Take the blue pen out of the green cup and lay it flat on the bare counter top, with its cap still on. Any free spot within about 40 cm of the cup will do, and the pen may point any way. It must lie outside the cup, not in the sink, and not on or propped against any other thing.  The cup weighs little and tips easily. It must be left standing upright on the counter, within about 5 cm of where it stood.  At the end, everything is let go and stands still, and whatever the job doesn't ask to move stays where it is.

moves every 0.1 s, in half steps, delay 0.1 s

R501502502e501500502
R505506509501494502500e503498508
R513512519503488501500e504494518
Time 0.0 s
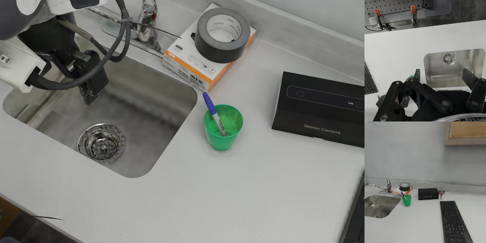C557 R457649361504600501419503558083e437565243

R522518530503480503500e508492529
R533526543506472504500e512488540
R544534552506466504500e517486553
R554542561508460505500e523486564
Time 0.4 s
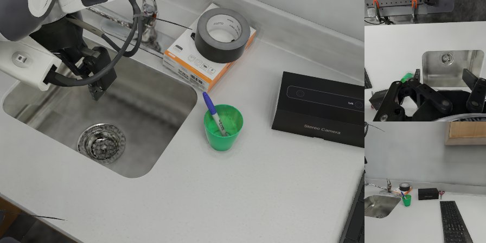C557 R459651365504600503414502550083e438564246

R561548567508456505500e528486571
R566552572510452505500e532486578
R571556572512448504500e538488582
R574558575512446504500e544492586
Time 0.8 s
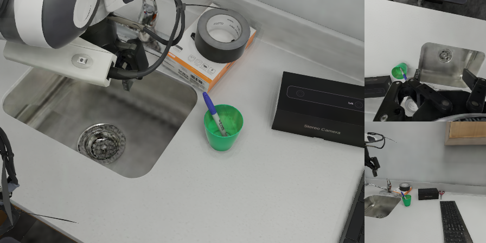C557 R469660374502600508404500527083e442562256

R580562573514444503500e549494589
R584564574515444501500e555498588
R589566570515444499500e560502589
R592568565516446498500e563506586
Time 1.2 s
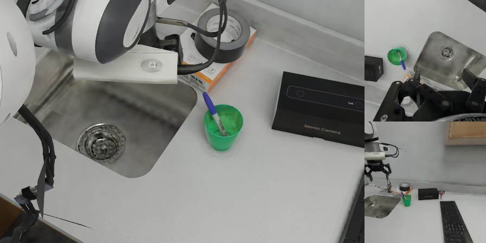C557 R482670382500599514400500499083e449561267

R591568558516448496500e564510583
R593568551515450495500e566514576
R591568546514452493500e564516570
R586564539514454491500e562520565
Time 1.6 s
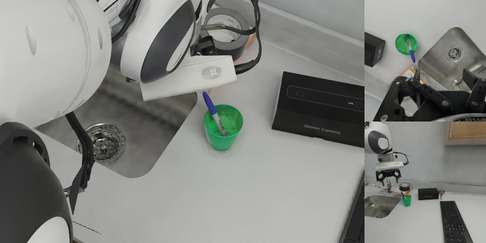C557 R494680387499598520403504477083e456562276

R577560536514458491500e557520558
R569554530513462489500e553520551
R563546526511468490500e549520542
R552536521510474492500e542518534
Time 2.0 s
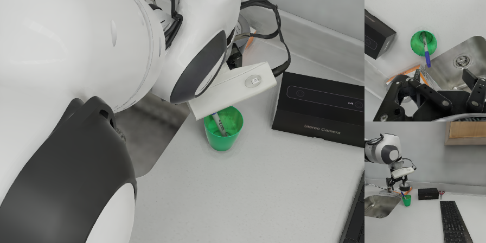C557 R507691390500597525411511456083e465565285

R542526521509478495500e533514526
R528514519507484495500e524510519
R517504517506490498500e515506512
R510498516506494498500
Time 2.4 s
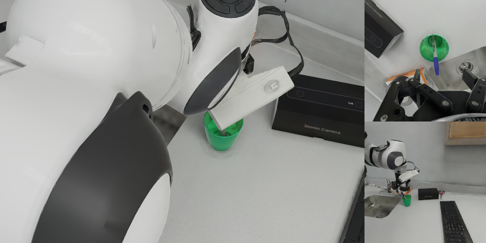C557 R512695391500597526415514449083e468567288

R507494514506496498500
R507494512
R507496512
R505496509
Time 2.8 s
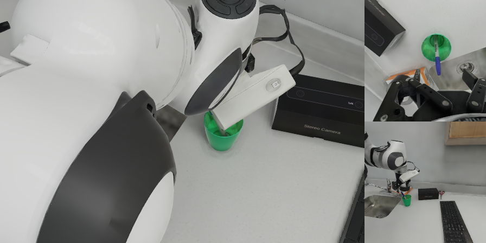C557 R512694391501596527416515448083e469567288

R505498507
R501500504
hold
hold
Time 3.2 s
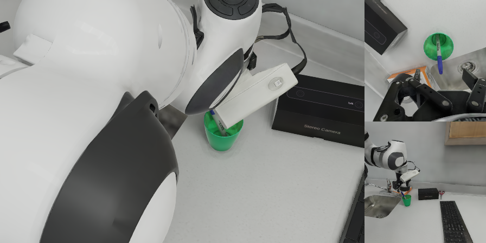C557 R513694392501596529416516448083e469567288

hold
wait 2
R493518505501498502476
R486534509501494502476
R483546511501492502478
